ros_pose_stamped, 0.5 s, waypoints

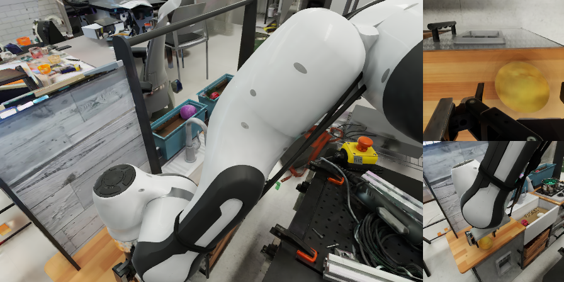R 583 367 48, 2 0 -100, -5 100 0, 87. Camera 299 471 686, 46 -60 -65, -79 -61 0
pose: {position: {x: 0.5832, y: 0.3670, z: 0.0482}, orientation: {x: -0.025, y: 1.000, z: -0.002, w: 0.010}}
gripper: {position: 0.0875}

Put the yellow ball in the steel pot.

pose: {position: {x: 0.5900, y: 0.3697, z: 0.0315}, orientation: {x: -0.028, y: 0.999, z: -0.001, w: 0.025}}
gripper: {position: 0.0881}
